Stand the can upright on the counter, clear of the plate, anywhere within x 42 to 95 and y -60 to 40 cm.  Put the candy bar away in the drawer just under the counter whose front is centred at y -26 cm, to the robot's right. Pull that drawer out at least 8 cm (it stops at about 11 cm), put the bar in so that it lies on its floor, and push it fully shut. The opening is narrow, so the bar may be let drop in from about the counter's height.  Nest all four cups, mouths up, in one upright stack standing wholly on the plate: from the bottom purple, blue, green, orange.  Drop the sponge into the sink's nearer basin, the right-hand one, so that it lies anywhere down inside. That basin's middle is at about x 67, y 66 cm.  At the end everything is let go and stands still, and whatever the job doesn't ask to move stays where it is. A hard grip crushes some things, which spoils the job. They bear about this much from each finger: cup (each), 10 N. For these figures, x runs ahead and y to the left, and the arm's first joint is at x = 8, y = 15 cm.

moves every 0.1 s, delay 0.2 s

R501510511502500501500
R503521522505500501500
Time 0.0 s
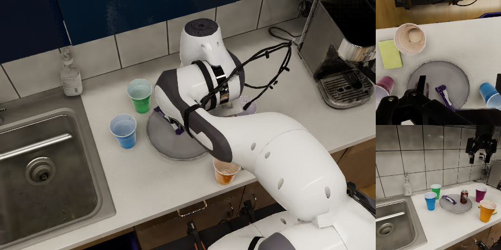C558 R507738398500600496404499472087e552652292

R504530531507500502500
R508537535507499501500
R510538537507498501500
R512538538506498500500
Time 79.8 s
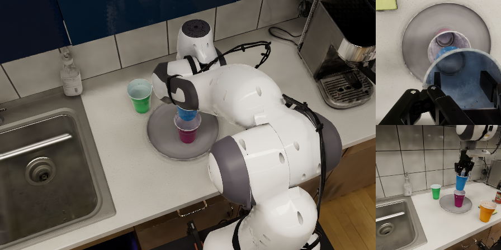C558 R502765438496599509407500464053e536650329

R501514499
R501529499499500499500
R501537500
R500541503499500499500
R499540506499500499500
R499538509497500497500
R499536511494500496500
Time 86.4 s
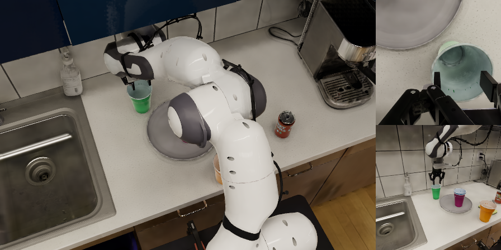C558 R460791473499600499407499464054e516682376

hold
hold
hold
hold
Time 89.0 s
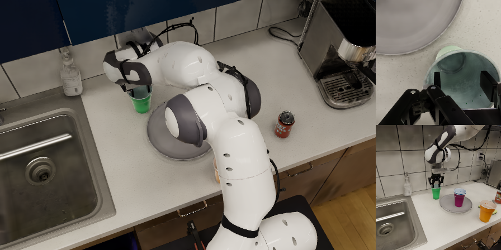C558 R459800472500600498407500464054e514687378

R501507501
R501507501
R501509501
R501508501
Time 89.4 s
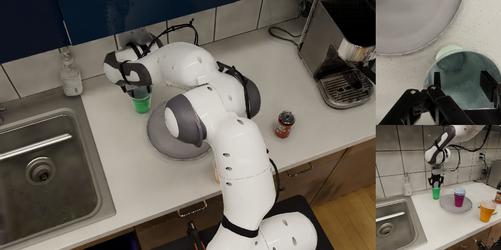C558 R458801472500600498407500464053e514687379

R501507501
R502507500
R502506500
R502506500
R502506500
R502506500
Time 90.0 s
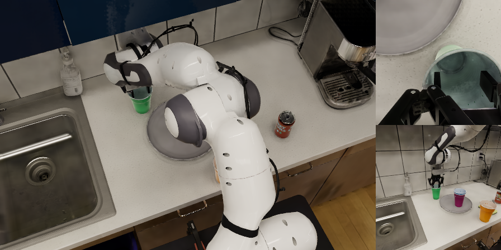C558 R458801472500600499407500464053e514687379

R502505499
R502504498
R502504498
R503504498
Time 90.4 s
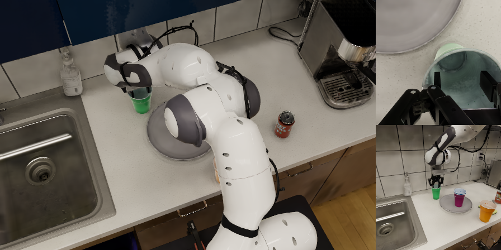C558 R458802473499600500407499464053e514687379

R503493498501501500500
R503483498502501500500
R509469492510500503500
R515456486517500506500
R524451473520500507500
R534449461519500507500
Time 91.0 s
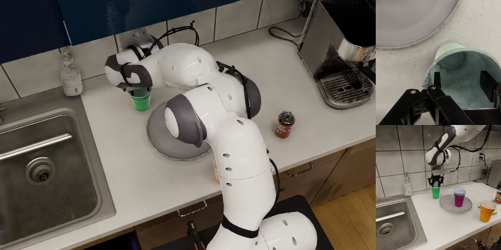C558 R458800475497600506407499464053e515685377

R545448450520500507500
R539460456514500505500
R544460452515501505500
R545455452512501505500
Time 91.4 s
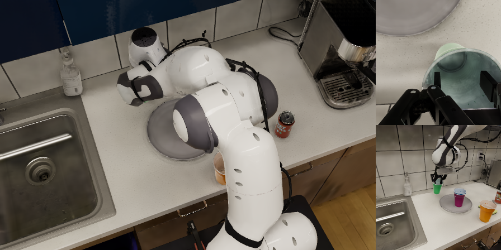C558 R465788469488595529407500464053e521669364

R549449450511500504500
R540457460507500502500
R541453460502499500500
R541449461498499498500
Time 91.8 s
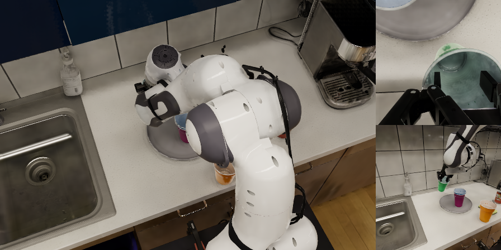C558 R475778459485590540406499465053e528658350

R547447458492498496500
R552446454487498494500
R547457457485497494500
R538470463485497495500
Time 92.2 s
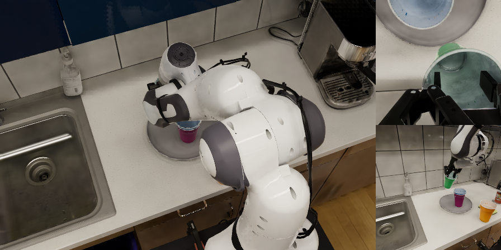C558 R486768452487592536406500466053e533652337

R528482471486497496500
R521490478488497497500
R512492487492497499500
R507495492493498499500
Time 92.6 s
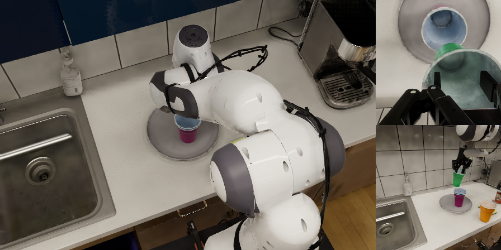C558 R498761441494598521406501466053e536649326

R505496494494498500500
R504497495494497500500
R504499497495497500500
R504500499495497500500
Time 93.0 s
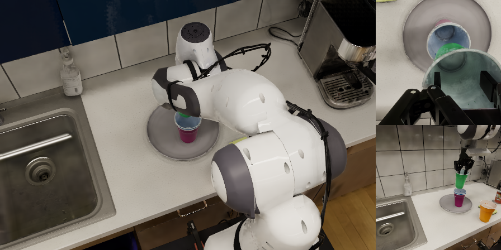C558 R501762439496599516406501466053e537649325

R503499500495497500500
R502498501496497500500
R501497503497497501500
R500496503498497501500
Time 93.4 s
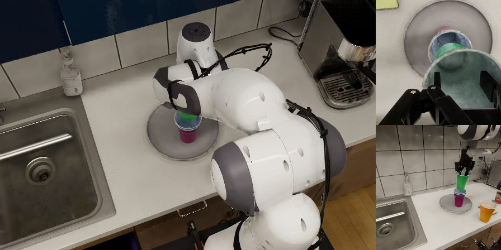C558 R502764438497599513406501466053e537649326

R500494503498497501500
R500493502499497501500
R499493502499497501500
R500493502499497501500
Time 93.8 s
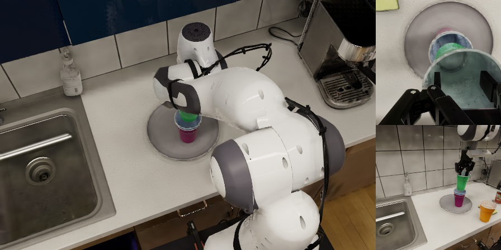C558 R502765438497599512406501466053e536649327

R499493501
R498495500
R497497499
R497499499
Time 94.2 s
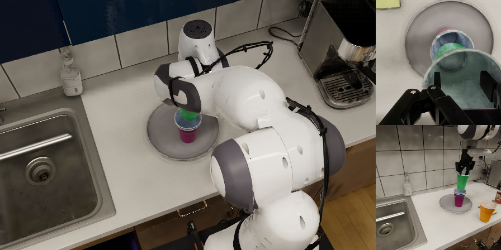C558 R503763439496599512407501464053e537649327

R498500498
hold
hold
hold
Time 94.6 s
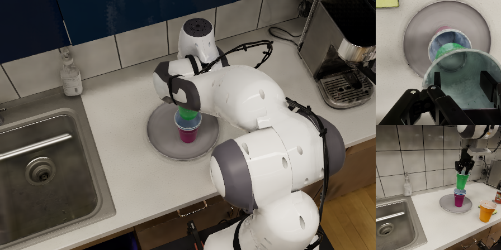C558 R502763438495599511407500464053e536649327

hold
R501515500499501500500
R501530500498501499500
R500537500
R499540503498501499500
R499538505
R499535507499500498500
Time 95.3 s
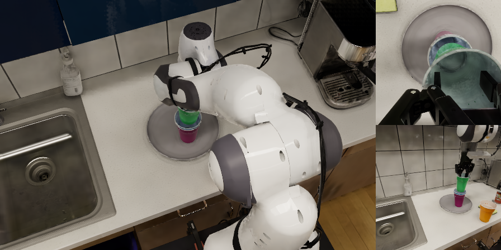C558 R502769437496600508407499464053e536650331

R498533508498500498500
R498531510496500497500
R498531513495500496500
R498523513496500496500
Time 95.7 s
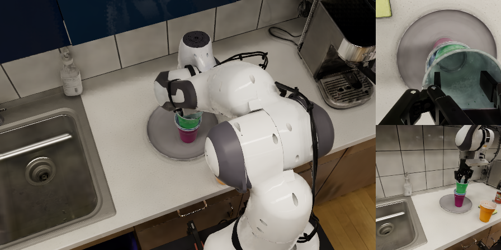C558 R502780437496600503407498464053e534652339

R499522511498500496500
R501520508499501496500
R502519506500501496500
R502514506501501497500
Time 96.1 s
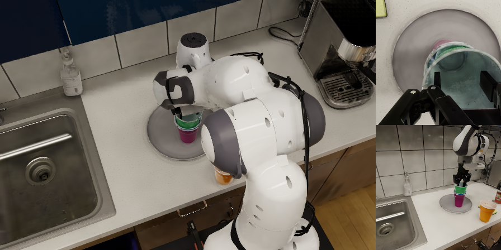C558 R501786439497600499407497463053e533655345

R501513506502501497500
R501512507503501497500
R501513507503501497500
R501511506503501497500
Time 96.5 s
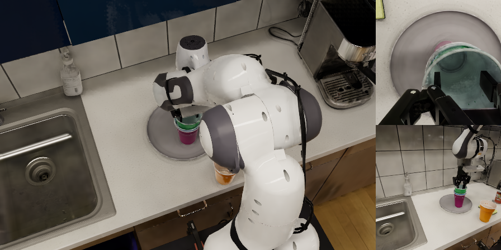C558 R501789439498600498407497463053e533656348

R501511506502501497500
R501512506503501497500
R501512506503502498500
R501510506503502498500
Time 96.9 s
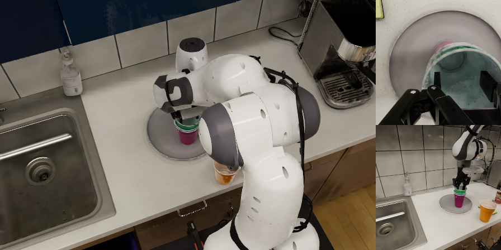C558 R501792439498600497407497463053e532657349

R502508505503502497500
R502505505502501497500
R502504505503501497500
R502503505503501498500
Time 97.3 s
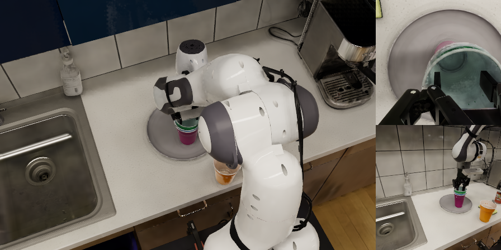C558 R501793439498600498407497463053e532657351

R502503505503501498500
R501504504502501498490
R501503502501501498490
R500502501501501499493
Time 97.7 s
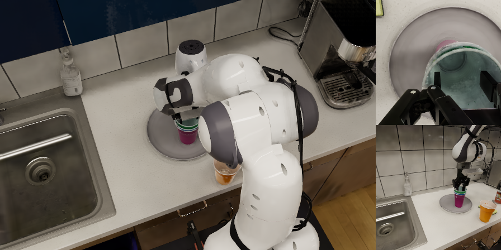C558 R501794440499600499407499464051e532657351

hold
hold
R500500500
hold
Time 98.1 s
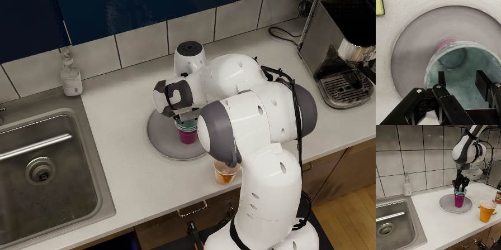C558 R501794440500600500407500464043e532658351

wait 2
R500487500
R500474500
R500464500501500501500
R501457497502500501500
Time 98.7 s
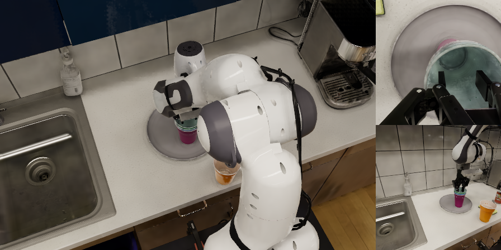C558 R501794441500600501407500465043e532657351

R504457491505500502500
R507461484507500504500
R517473469505500504510
R525484459503500503510
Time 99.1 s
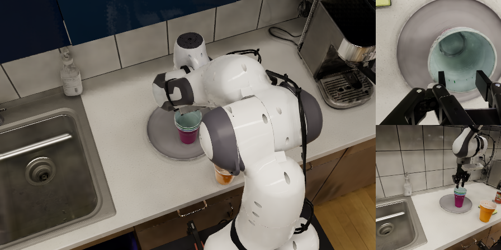C558 R501783443499600506406501465043e533654344

R531490453502499503507
R533495451500498502500
R534498451499498502500
R533499452498498501500
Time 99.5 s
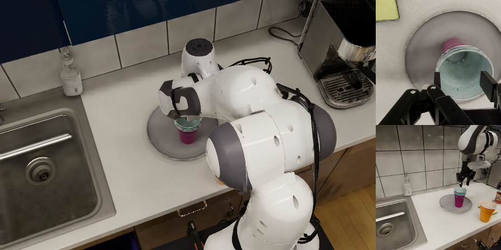C558 R508780433499600508406502466054e536651333

R532500453498498501500
R532501453497498501500
R532502454497498501500
R532504454497498501500
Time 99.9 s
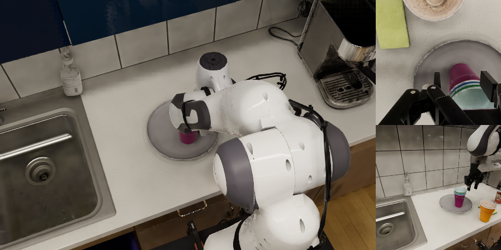C558 R518782421500600505406502466054e539649324

R531504456497498501500
R528504460
R523502467
R519503473499498501500
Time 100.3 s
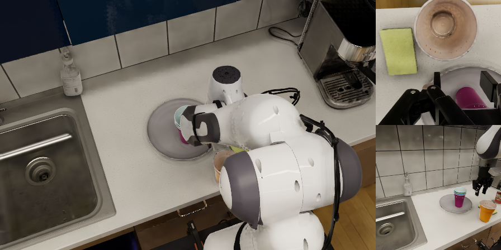C558 R525785411500600502406501466054e540648318

R516504479
R514504483
R513504487
R512503489
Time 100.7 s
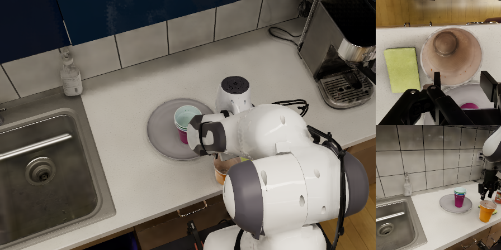C558 R529788403500600499406500466054e542648314

R511502490
R510499493
R508500495
R507502496
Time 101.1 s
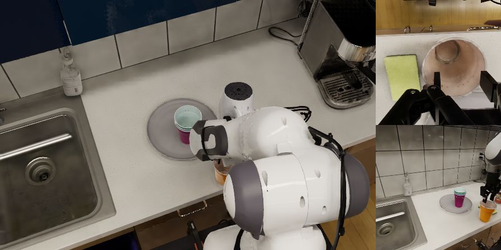C558 R531791400500600499406500466054e542648314

R507503497
R507503497
R507501498
R507500499
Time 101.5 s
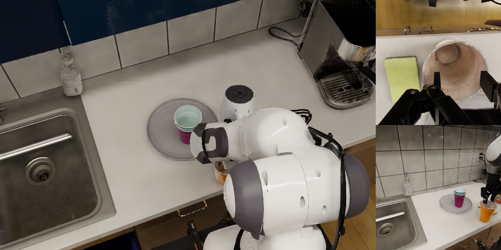C558 R531791400500600500406500466054e542648314

R507500499
R507500500
R507500499
R506499499
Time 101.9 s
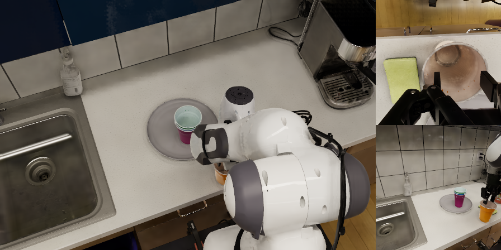C558 R532792400500600500406500466054e542648314

R503499499
hold
R498498500
R498498500
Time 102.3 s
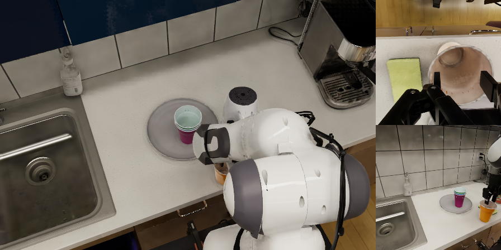C558 R534792400500600500407500464054e542648313

R498498499
R498498499
R498499499
R498499499
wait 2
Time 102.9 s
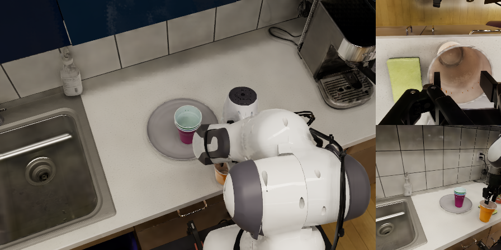C558 R533792400500600500407500464054e542648313

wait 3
R500503500
R499506500
R499507500
R498509501
R498511502
